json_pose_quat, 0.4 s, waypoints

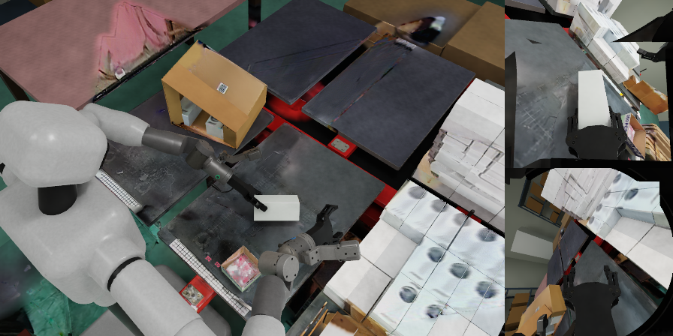R 486 -395 207, 92 -7 -38, -34 -60 -73, 72. L 460 -160 68, 24 -83 -50, -60 -53 59, 66. Camera -46 -560 1176, 43 38 -82, 67 -75 0
{"right": {"position": [0.486, -0.395, 0.207], "rotation": [0.223, -0.733, 0.390, -0.510], "gripper": 0.072}, "left": {"position": [0.460, -0.160, 0.068], "rotation": [0.427, 0.835, -0.228, 0.262], "gripper": 0.066}}

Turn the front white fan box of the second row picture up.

{"right": {"rotation": [0.225, -0.732, 0.390, -0.511]}, "left": {"position": [0.455, -0.138, 0.067], "rotation": [0.527, 0.816, -0.134, 0.196], "gripper": 0.025}}
